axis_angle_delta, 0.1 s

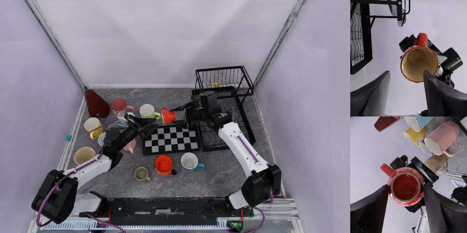R 348 -38 282, 42 71 -56, -66 -18 -73, 52. L 329 55 254, 71 -70 4, 1 7 100, 48. Camera -94 -40 981, 53 0 -85, 0 -100 0

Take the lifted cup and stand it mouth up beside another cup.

right position: 0.0 0.0 0.0; gripper: 2.8
left position: 1.1 -2.0 -0.4; rotation: 0.03 -0.64 0.77 0.8; gripper: 4.8
